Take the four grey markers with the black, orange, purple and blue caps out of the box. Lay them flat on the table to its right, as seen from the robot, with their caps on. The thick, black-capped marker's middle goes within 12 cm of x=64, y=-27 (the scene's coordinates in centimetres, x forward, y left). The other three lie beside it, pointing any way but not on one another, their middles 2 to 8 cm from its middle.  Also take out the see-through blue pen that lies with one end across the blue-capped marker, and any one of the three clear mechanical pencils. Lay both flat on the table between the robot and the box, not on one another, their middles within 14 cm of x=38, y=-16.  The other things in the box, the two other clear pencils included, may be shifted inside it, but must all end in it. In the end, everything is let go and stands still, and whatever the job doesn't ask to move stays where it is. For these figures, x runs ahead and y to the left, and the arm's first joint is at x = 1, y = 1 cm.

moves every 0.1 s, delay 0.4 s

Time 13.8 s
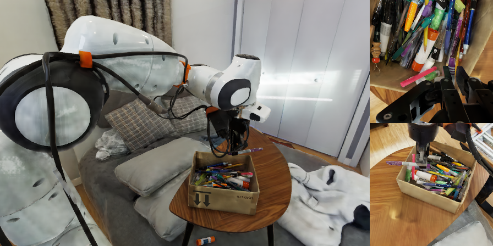C527 R543610398500599512484488598010e450522317

R538507490497487501491
R538511491497486501491
R538515492497485501491
R541519491498483500491
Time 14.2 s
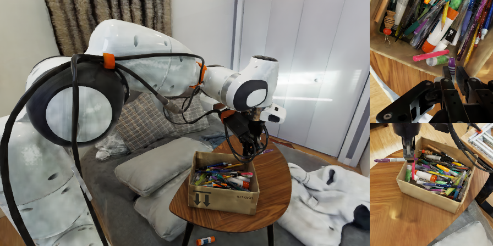C527 R556611393500600509469491595010e457524322

R534515493498487500491
R532521493499486500491
R532525495499485500491
R533531495499483500491
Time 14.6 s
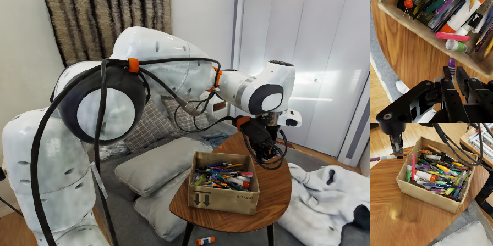C527 R566615390500600506458494591010e463526326

R529526497500487500491
R525531499500487499491
R521533501501486499491
R517534502501486499491
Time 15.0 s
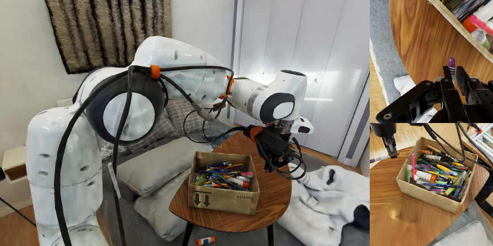C527 R575622386499600502445497583010e470530331

R515531502501488499491
R512522503501491499491
R509518503502493499491
R507514504502494499491
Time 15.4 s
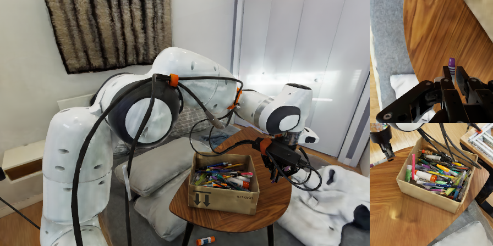C527 R581632384499600500434500575010e476534334

R506513504502494499491
R504512503502495499491
R504510503502496499491
R503509502502497500491
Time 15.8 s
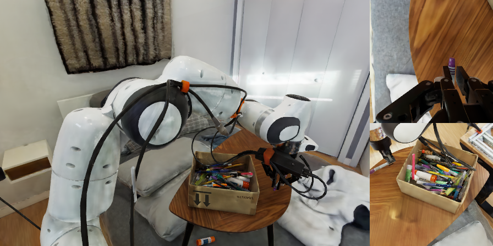C527 R583640384499600498429501570010e479536337

R502509502503498500491
R502508502503498500491
R502508502503498499491
R502508502503499499491
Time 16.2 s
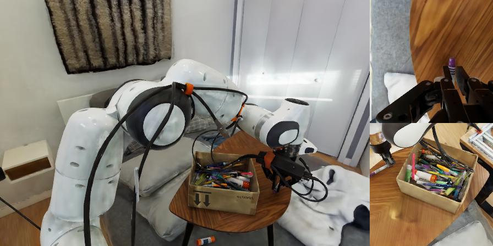C527 R584644384500600497426501567010e481538338

R501506502503499500491
R500505502503499500491
R499504502503499500491
R499504502503499500491
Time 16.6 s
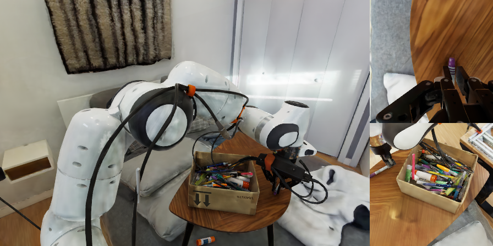C527 R584646384500600497426502567010e481538338

R499504502503499500491
R499504502503499500491
R499503501
R498503501
R498503501
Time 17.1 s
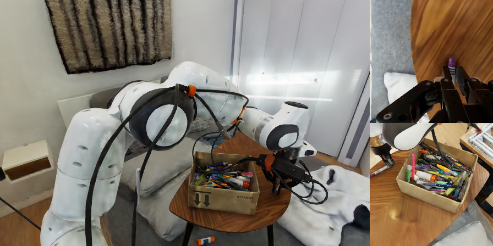C527 R584646384500600498426502567010e481538338

R498503501
R498503501502499501518
R497503501501500501518
R497503501501500501517
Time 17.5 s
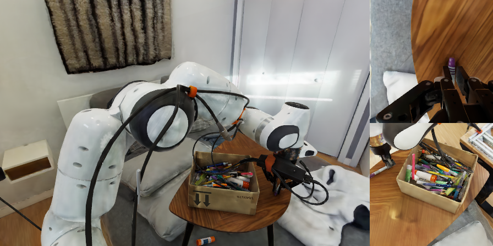C527 R585646384500600498425501567010e482538338

R499500502501500500509
R500499502
R500498502
R500498501
